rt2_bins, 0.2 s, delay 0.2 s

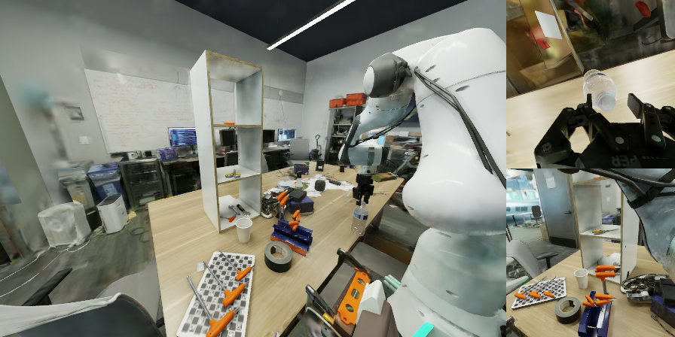R 284 -447 198, -12 5 -99, 23 97 2, 61. Camera 49 459 597, 78 -56 -27, -58 -81 0

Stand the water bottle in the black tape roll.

0 128 128 128 128 128 127 196
